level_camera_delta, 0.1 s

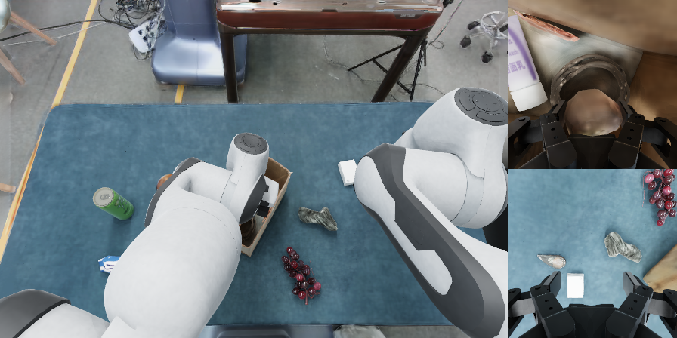R 286 625 217, 0 100 0, -98 0 -19, 74. L -46 826 203, -14 97 -22, -24 -25 -94, 59. Camera 875, 1 92 39, 100 -1 0

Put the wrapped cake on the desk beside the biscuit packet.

R500500500500500500501 L503495500500500500501
